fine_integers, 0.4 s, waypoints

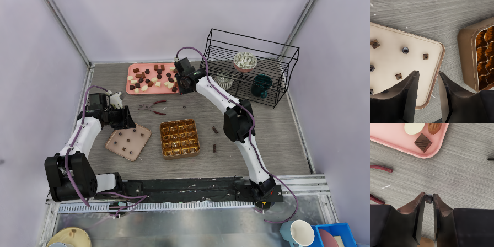R 481 33 92, 53 26 -81, 34 -94 -8, 13. L 280 266 104, 47 -40 -79, -11 -91 40, 30. Camera -133 0 939, 45 2 -89, 2 -100 -1
48096,3258,9234,-27907,-4504,-8828,1312,27987,26630,10424,26252,-105,6938,2950

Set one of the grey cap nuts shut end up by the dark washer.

47722,2339,4094,-29029,-4974,-7793,0,25236,32760,8011,28365,-1592,8345,3032
